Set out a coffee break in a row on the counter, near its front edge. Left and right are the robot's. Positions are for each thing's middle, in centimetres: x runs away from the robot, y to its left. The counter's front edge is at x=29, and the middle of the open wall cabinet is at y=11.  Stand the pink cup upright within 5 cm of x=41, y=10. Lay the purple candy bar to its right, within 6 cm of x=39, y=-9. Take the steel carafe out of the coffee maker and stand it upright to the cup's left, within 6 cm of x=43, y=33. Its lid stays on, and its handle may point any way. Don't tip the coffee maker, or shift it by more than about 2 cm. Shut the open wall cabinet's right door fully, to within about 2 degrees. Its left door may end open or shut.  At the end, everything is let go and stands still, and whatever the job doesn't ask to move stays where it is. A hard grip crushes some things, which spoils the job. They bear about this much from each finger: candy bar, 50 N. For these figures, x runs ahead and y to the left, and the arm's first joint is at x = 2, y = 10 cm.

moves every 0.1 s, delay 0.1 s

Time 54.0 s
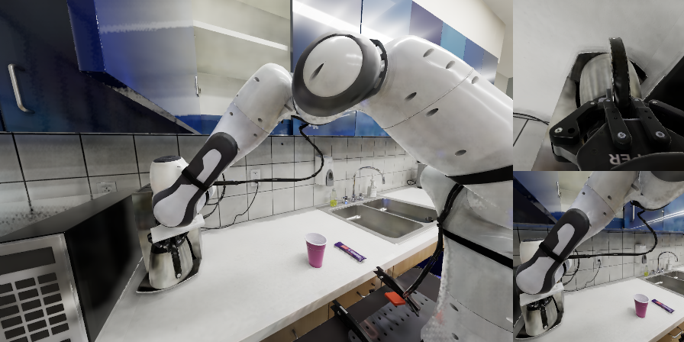C508 R419582372480595525425501434020e532468323

R504491504
R501492510502502502490
R500495511
R498499508
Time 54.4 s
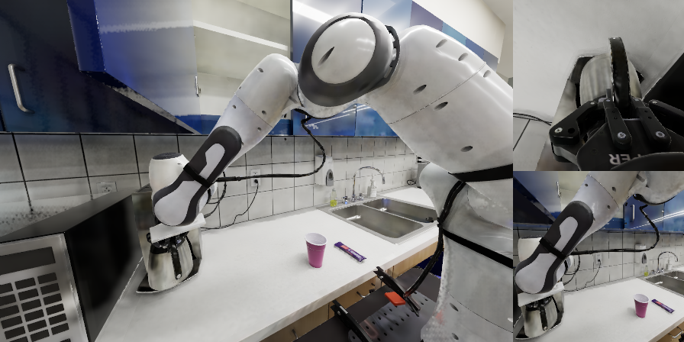C508 R421579371479594525424501435020e534465322

R497501502
R496501499
R496502498
R496502499
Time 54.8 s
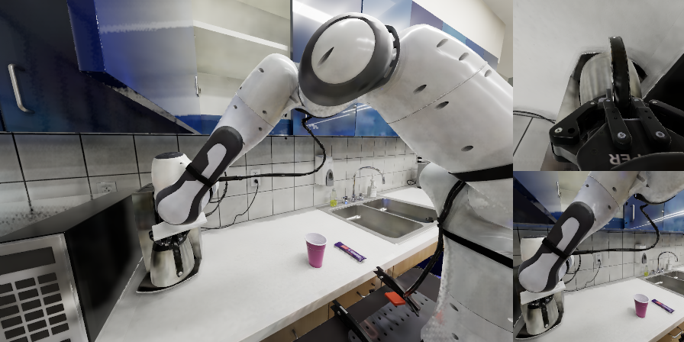C508 R421579372479594526424501435020e534465322

R497502499
R508499489
R519496478
R533493472500502500490
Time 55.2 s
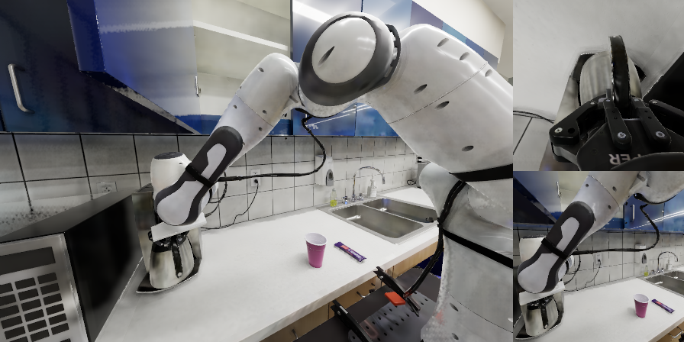C508 R421579371478594527424501435020e534464321

R545490470500504499490
R561488478500510499490
R572489486499515499490
R580491495499519499490
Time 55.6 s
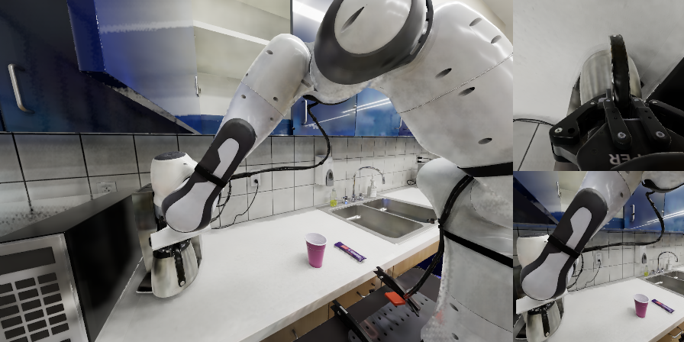C508 R430578363480594528420501440020e539458317

R583493500499522499490
R584494501499523500490
R582494500499523500490
R581494499499523500490
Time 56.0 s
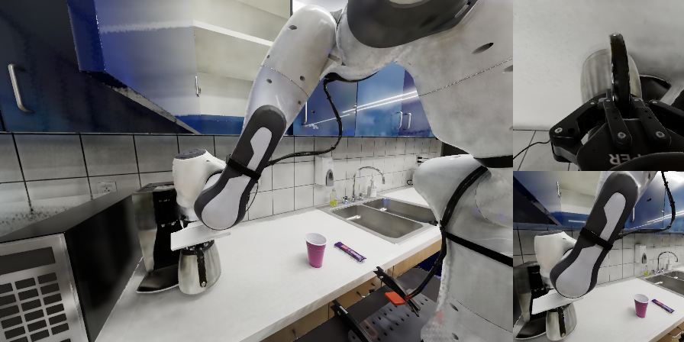C508 R451578364487594532409501459020e548449313

R580494498499523500490
R579493498499523500490
R579493498499523500490
R579493499499523500490
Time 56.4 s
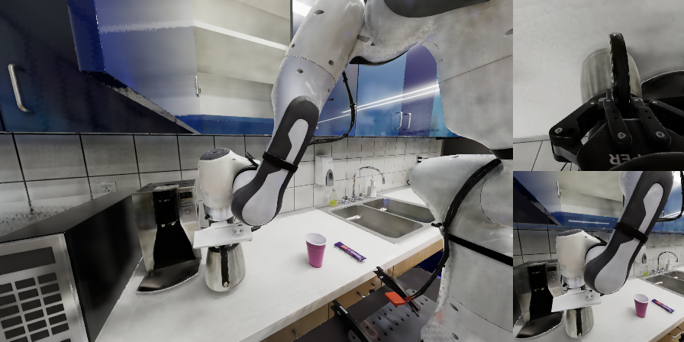C508 R471578365494594535402500481020e558442311

R580493499499524499490
R575496499499522498490
R568499499499520498490
R549504498499514498490
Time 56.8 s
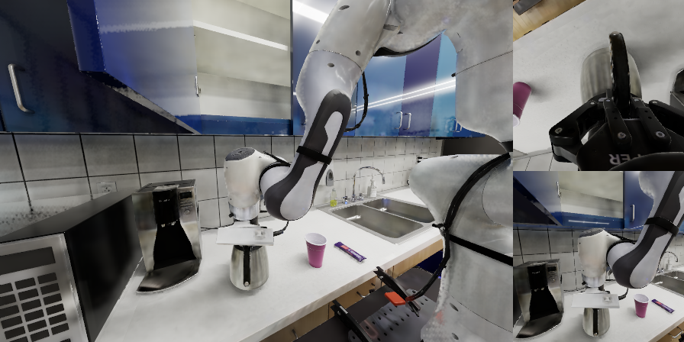C508 R492579365501594535400499505020e568437312

R533509498499509498490
R519510500500504498490
R511511502
R507508504
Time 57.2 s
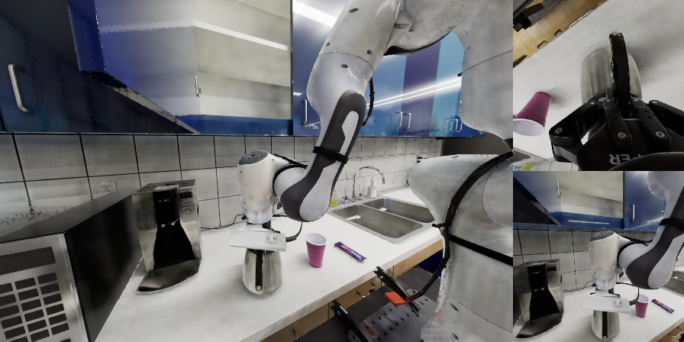C508 R500581363504594533401499514020e572436313

R507509504
R507509504
R507509504
R507509504
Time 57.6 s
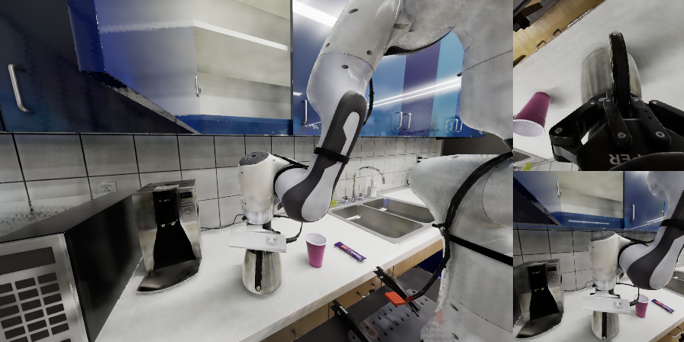C508 R500581363503594534401498514020e572436313

R507509504
R507509503
R507509503
R507507503500501497532
R505505502500501498532
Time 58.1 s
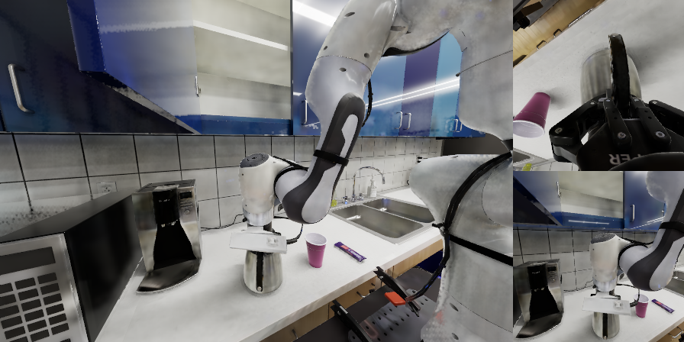C508 R501583364504594534401499514020e571437313

R503502501500500499532
R500500499500500499523
R498499498500500500514
R498499497500500500505
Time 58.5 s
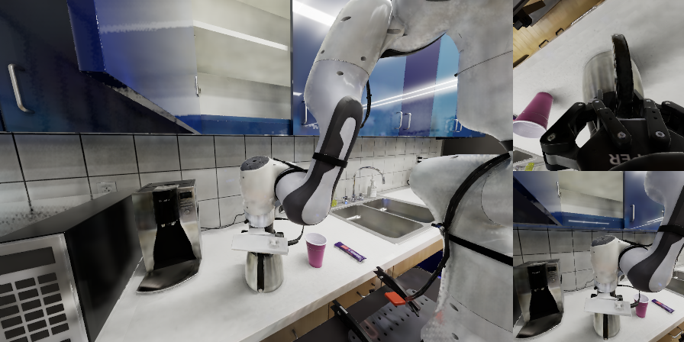C508 R503584365506594534401500515050e569437313

R498499497
R499499497
R499499497
R499499497
R499499498
hold
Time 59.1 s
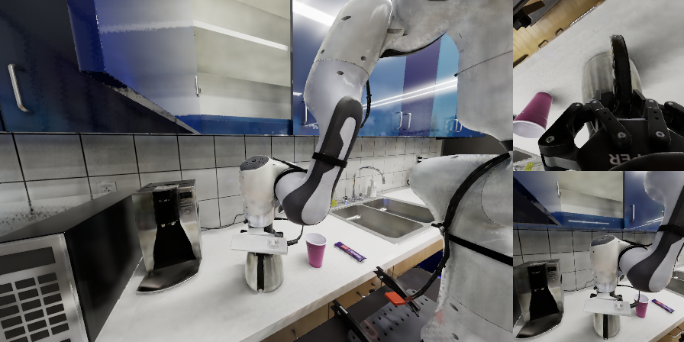C508 R502584365505594534401500515052e569437313

hold
hold
R501487494
R500474489
R499462483
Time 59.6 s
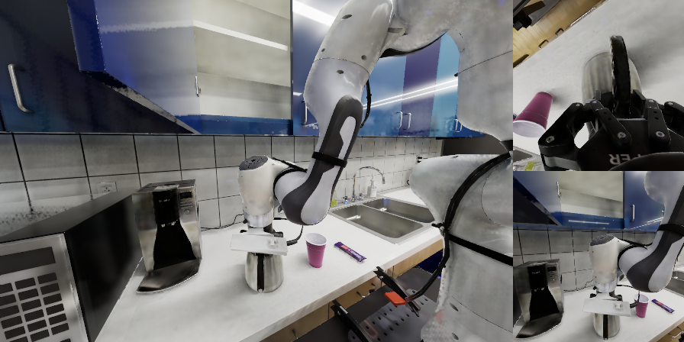C508 R502583364506594534401501515052e571437313

R499454480
R500450481494499501536
R502449482488499502536
R504453488481498503534
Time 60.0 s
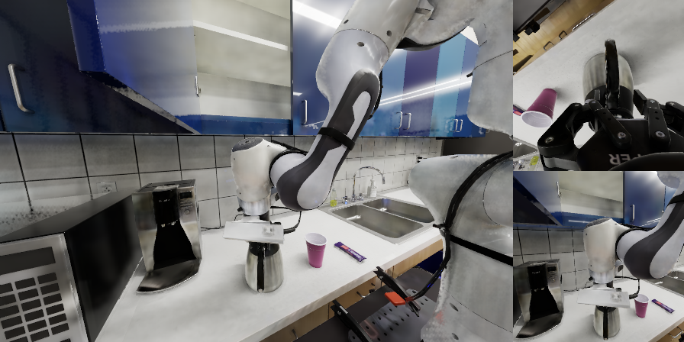C508 R500572359506594532401501516059e581434312

R505457492477498504524
R505465497478498504515
R505472500480498504507
R503481500485498503500
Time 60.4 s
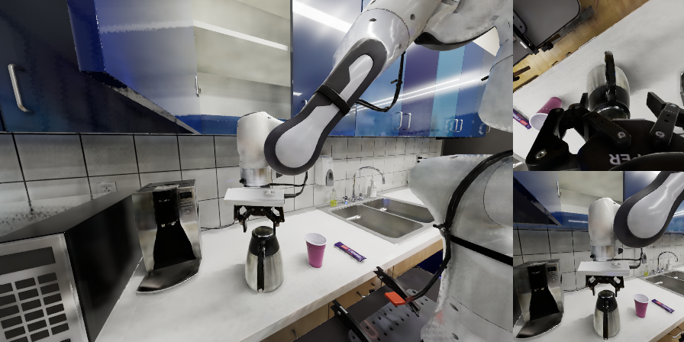C508 R500559356503599512401501516088e593432313

R502488500489498502500
R501494500494498501500
R501497501497498500500
R501499502
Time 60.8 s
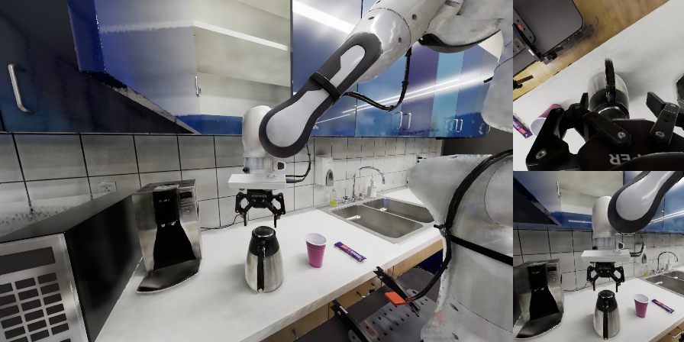C508 R501556356501600501401501515088e597432314

R501499503
R501499504
R501499504
R501499504
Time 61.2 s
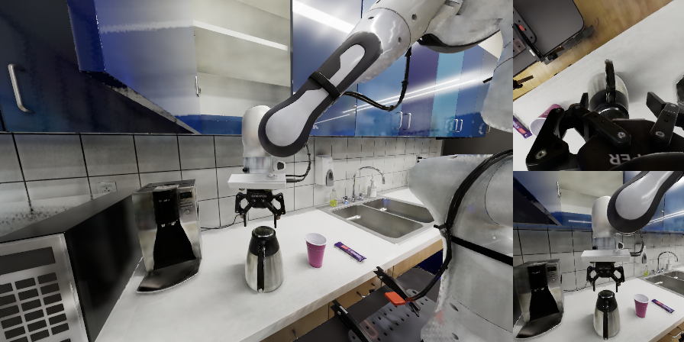C508 R501555355501600500401501514088e597432315

R501499503
hold
hold
hold
